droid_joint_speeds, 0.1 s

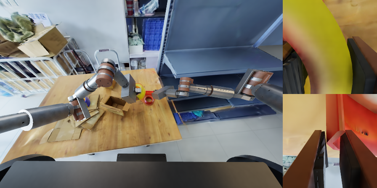R joints -30 61 15 -101 26 61 -123, 648 -116 70, 63 40 -67, -53 85 1, 9. L joints -134 -94 147 -111 -36 108 -2, 514 31 176, 14 -36 -92, -99 -4 -14, 25. Torso joints 497. Base. Head 0 52. Camera 156 -3 652, 63 1 -78, 0 -100 0

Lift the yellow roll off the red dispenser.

[0.00, 0.00, 0.00, 0.00, 0.00, 0.00, 0.00, 1.00, -0.26, 0.40, -0.09, -0.32, -0.38, 0.03, 0.92, 1.00, 0.000, 0.000, 0.000, 0.00, 0.00, 0.00]
